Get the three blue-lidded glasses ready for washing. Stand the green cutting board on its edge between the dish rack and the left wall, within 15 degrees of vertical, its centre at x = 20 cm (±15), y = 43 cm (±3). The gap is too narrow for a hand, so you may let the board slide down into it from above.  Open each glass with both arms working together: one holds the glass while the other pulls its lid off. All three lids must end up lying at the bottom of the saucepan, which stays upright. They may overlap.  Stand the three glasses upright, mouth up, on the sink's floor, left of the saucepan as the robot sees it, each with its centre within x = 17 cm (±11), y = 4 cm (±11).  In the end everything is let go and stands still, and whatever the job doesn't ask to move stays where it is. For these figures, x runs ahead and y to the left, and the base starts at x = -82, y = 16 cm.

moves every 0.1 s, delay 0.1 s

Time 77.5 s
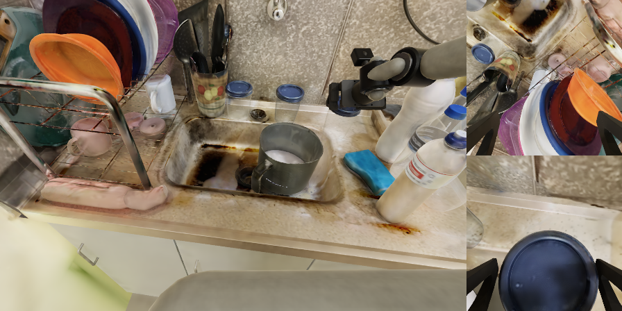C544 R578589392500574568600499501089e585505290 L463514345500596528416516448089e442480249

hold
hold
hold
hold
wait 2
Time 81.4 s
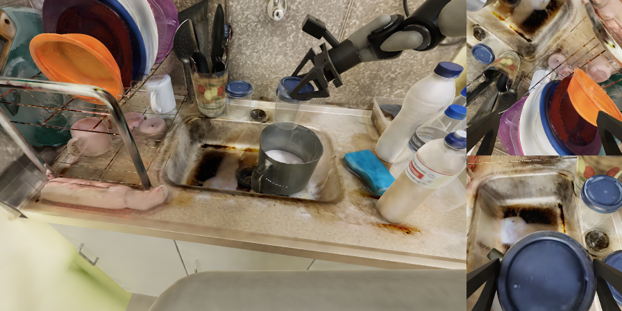C544 R534568375426566511516502599084e583499288 L463514345500596528416516448089e442480249

R485492500503489501490
R486494499502492501490
R490496499501493500490
R492495500502493500490
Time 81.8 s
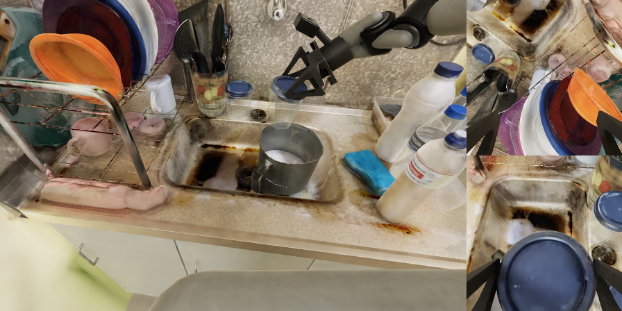C544 R530568374425566502504501600084e581501290 L463514345500596528416516448089e442480249

R492494501502494500490
R492494501502494500490
R492494501502494500490
R493494500502495501490
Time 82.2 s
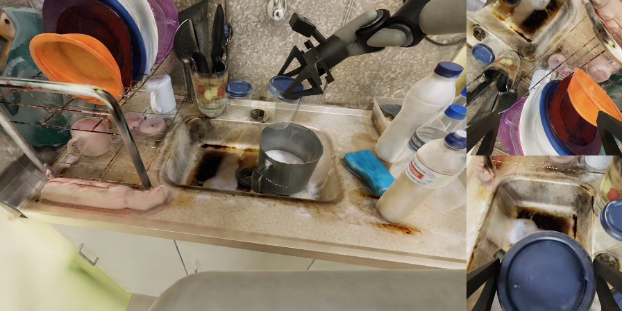C544 R527567374425566497496500600084e579502292 L463514345500596528416516448089e442480249

R493495500502495501490
R495495501502496500490
R496495501
R497494501
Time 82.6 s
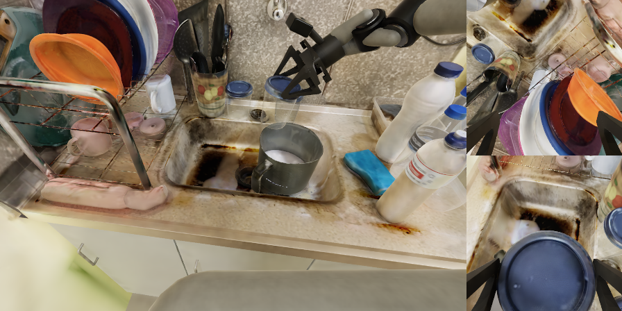C544 R526567374424565494492499600084e579503293 L463514345500596528416516448089e442480249

R498494501
R498494501
R498494501
R498495501
R499496501
R499497501
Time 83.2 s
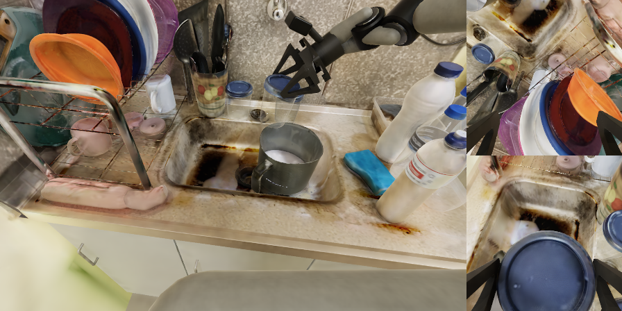C544 R525566374424565494491498600084e579503293 L463514345500596528416516448089e442480249

R500498501
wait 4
L505502502499499497500e500500503
L517510507497499491500e500501509
L534521513494497482500e500503519
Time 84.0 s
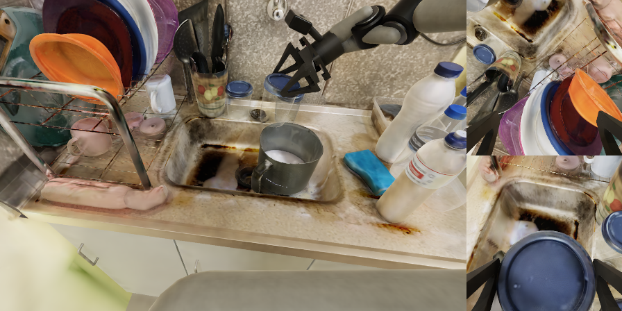C544 R525566374424565495491498600084e578503293 L466514345505596528417520447089e442481252

L548533519489495474500e499507529
L556540523485492469500e499511536
L560546526482488465500e499516540
L559547527480484464500e499520541
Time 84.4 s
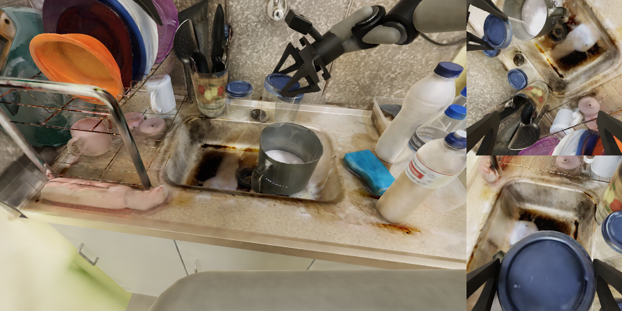C544 R525566374424565495491498600084e578503293 L490528357550585516445546430089e441486265

L553551528478480466500e499524541
L546556527475477469500e499528540
L539561524473476473500e499531538
L530563519473476478500e500532533
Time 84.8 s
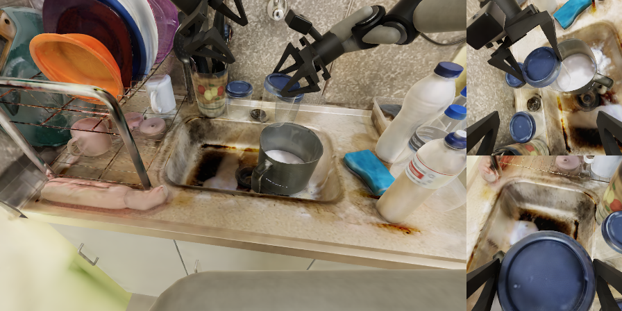C544 R525566374424565495491498600084e578503293 L506546368576563514486538408089e441495278

L524561512474478483500e500530528
L519555506477482488500e501526522
L514545501482487492500e501521516
L508528498489492496500e500513509
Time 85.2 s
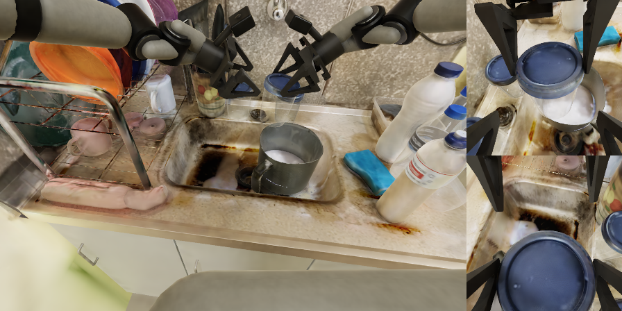C544 R525566374424565495491498600084e578503293 L514568373584551519519507402089e441505287

L503513497495497499500e500505504
L501504499
hold
hold
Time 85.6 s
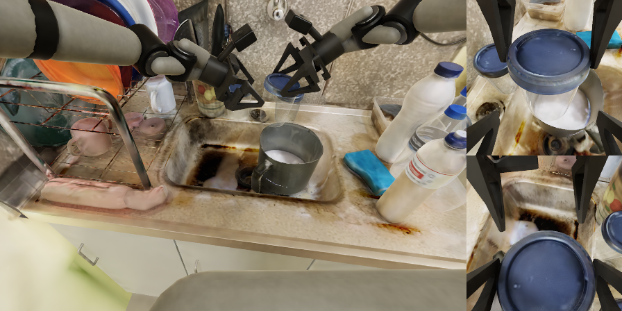C544 R525566374424565495491498600084e578503293 L515570372584551519520504402089e441507289

hold
hold
L513508502e507505508
L538520507e520514521
L548522508e525517525
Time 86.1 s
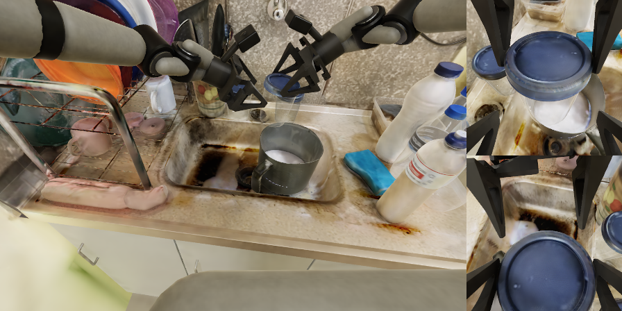C544 R525566374424565494491498600084e578503293 L520573374583551521521505402089e443508291

L530514501e515511515
L507504500
L495500503
L495499503
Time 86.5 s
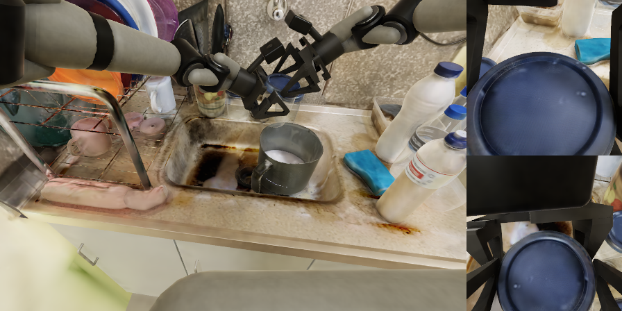C544 R525566374425566494491498600084e578503293 L530577374584551518519503402089e448512296

L496499503
L496499503
L497499502
L498499501
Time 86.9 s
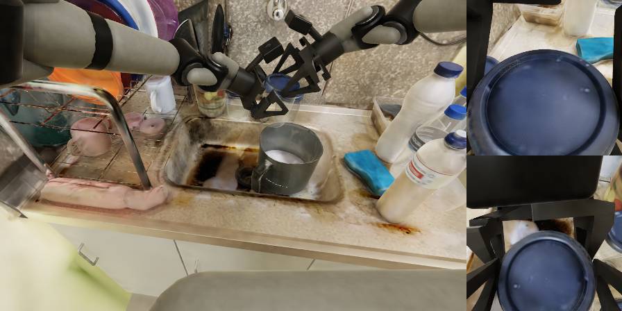C544 R525566374425566494491498600084e578503293 L529577374584551518519503402089e448512296

hold
hold
hold
L500499500500500500465
L500499500500500500465
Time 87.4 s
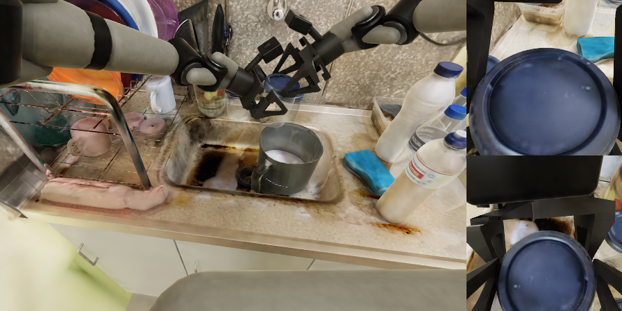C544 R525566374425566494491498600084e578503293 L528577375584551519520504402076e448512296

L500499500500500500479
L501499499499501500483
L501499499500501500483
L501499499500500500483
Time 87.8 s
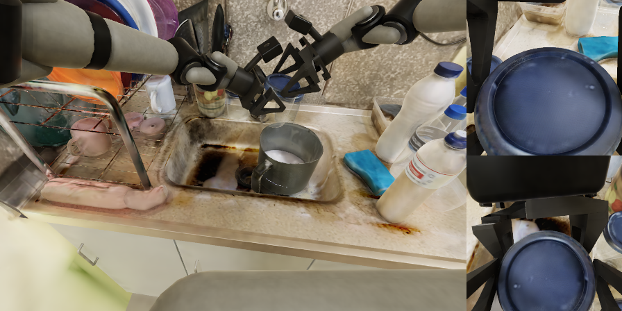C544 R525566374425565494490498600084e578503293 L528577375584551518520503402073e448512296

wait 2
R500497500
R501493500
R501489500
R500485500
R500485499
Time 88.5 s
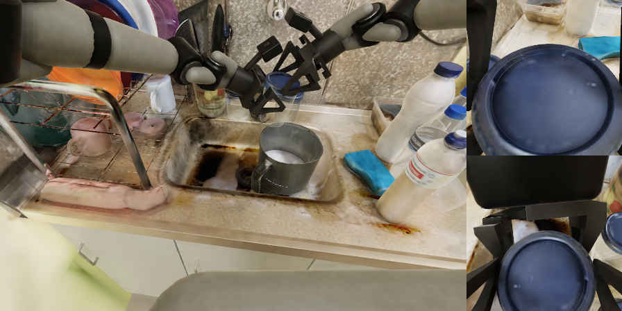C544 R525563375425565495490497599084e578502293 L528577375584551519520504402073e448512296

R501491498
R503496498
R502497498
R502496498
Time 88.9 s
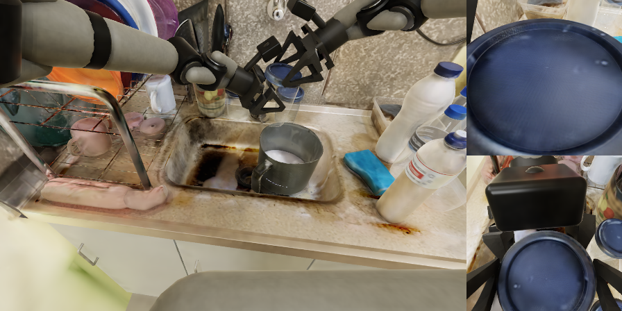C544 R525560374424565495490496599084e578500292 L528577375584551519520504402073e448512296

R502495498
R502495499
R501497498
R501499498
